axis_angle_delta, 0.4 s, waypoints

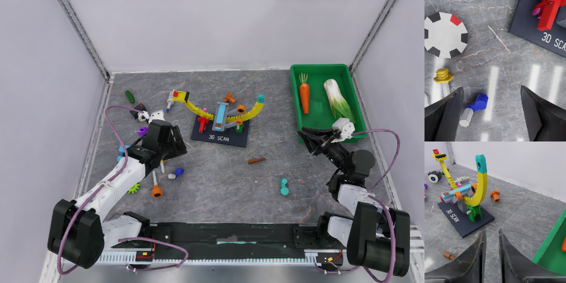R 296 -233 202, 75 64 14, 65 -76 0, 13. L 285 199 106, 67 -9 -74, 17 -95 27, 70. Camera -149 24 948, 48 4 -88, 1 -100 -4

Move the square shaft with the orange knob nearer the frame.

right position: 0.0 0.0 0.0; gripper: 1.3
left position: -6.7 2.9 -1.6; rotation: 0.21 0.96 0.16 15.3; gripper: 7.1
